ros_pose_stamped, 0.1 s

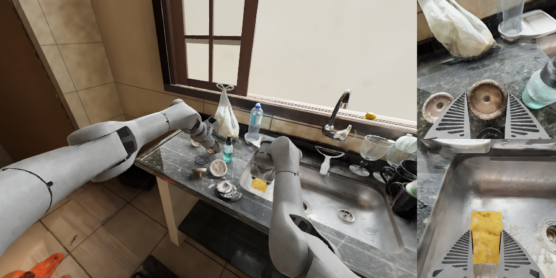R 654 -244 -59, 44 -19 -88, -47 -88 -4, 60. L 796 1 48, 57 -29 -77, -67 -70 -23, 82. Base. Camera 51 23 583, 84 0 -55, 0 -100 0
right_pose: {position: {x: 0.6539, y: -0.2436, z: -0.0587}, orientation: {x: 0.940, y: -0.237, z: 0.243, w: 0.040}}
right_gripper: {position: 0.0602}
left_pose: {position: {x: 0.7960, y: 0.0006, z: 0.0485}, orientation: {x: 0.858, y: -0.386, z: 0.339, w: 0.017}}
left_gripper: {position: 0.0822}
base: {forward: 0.0000, left: 0.0000, turn_left: 0.000}

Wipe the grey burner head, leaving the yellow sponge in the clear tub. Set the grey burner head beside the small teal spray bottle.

right_pose: {position: {x: 0.6547, y: -0.2435, z: -0.0602}, orientation: {x: 0.940, y: -0.237, z: 0.243, w: 0.040}}
right_gripper: {position: 0.0503}
left_pose: {position: {x: 0.7951, y: 0.0002, z: 0.0455}, orientation: {x: 0.858, y: -0.386, z: 0.338, w: 0.018}}
left_gripper: {position: 0.0722}
base: {forward: -0.0001, left: 0.0003, turn_left: 0.000}
